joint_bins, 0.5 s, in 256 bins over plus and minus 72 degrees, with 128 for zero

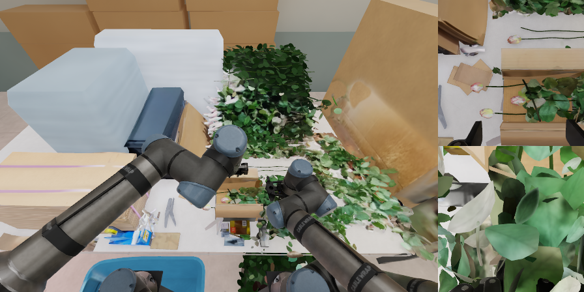R joints -68 -70 -139 -61 90 -68, 328 -314 116, 0 0 -100, 100 0 0, 27. L joints -127 -79 -100 -76 102 -37, 332 -45 374, 34 1 -94, 1 -100 0, 87. Camera -54 -23 947, 68 1 -73, 1 -100 0

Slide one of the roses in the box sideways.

128 128 128 128 128 128 77 128 128 128 128 128 128 255
